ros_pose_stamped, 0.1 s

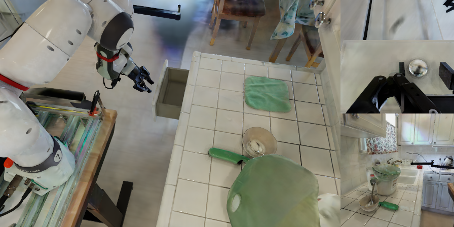R 201 545 -112, 63 1 -78, 2 100 2, 55. Camera 427 -226 831, -9 55 -83, 99 16 0
pose: {position: {x: 0.2011, y: 0.5455, z: -0.1119}, orientation: {x: 0.011, y: 0.943, z: 0.007, w: 0.332}}
gripper: {position: 0.0547}

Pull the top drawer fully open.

pose: {position: {x: 0.2011, y: 0.5151, z: -0.0356}, orientation: {x: 0.007, y: 0.972, z: 0.013, w: 0.232}}
gripper: {position: 0.0429}
